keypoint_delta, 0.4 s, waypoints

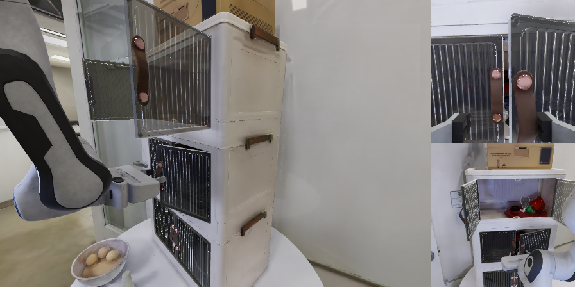R -191 213 513, 67 8 74, 74 1 -67, 64. Camera 629, 0 20 98, 100 -1 0

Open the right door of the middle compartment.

R472504497515493492503489492
